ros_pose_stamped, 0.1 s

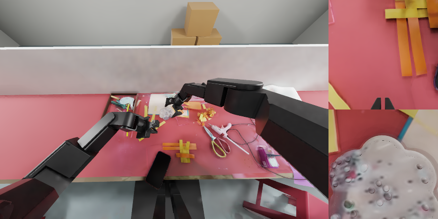R 535 -13 24, -28 57 -77, 90 44 0, 100. L 354 73 124, -6 -64 -77, -100 9 1, 3. Base. Camera 217 26 617, 49 0 -87, -1 -100 0
right_pose: {position: {x: 0.5353, y: -0.0133, z: 0.0242}, orientation: {x: -0.497, y: -0.799, z: -0.181, w: 0.286}}
right_gripper: {position: 0.0995}
left_pose: {position: {x: 0.3542, y: 0.0731, z: 0.1245}, orientation: {x: 0.636, y: -0.692, z: 0.227, w: 0.254}}
left_gripper: {position: 0.0030}
base: {forward: 0.0000, left: 0.0000, turn_left: 0.000}

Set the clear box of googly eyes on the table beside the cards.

right_pose: {position: {x: 0.5327, y: -0.0102, z: 0.0204}, orientation: {x: -0.496, y: -0.801, z: -0.179, w: 0.283}}
right_gripper: {position: 0.1000}
left_pose: {position: {x: 0.3543, y: 0.0733, z: 0.1244}, orientation: {x: 0.636, y: -0.692, z: 0.227, w: 0.254}}
left_gripper: {position: 0.0028}
